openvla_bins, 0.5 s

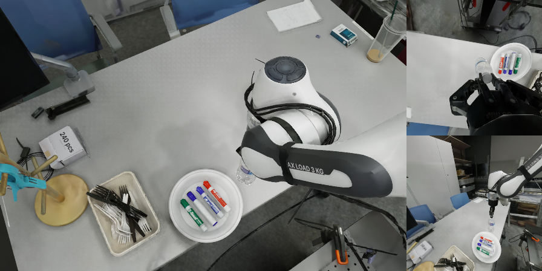R 139 45 815, 0 46 89, -77 57 -29, 30. Camera 934, 0 -47 -89

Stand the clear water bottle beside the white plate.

128 128 128 128 128 128 0
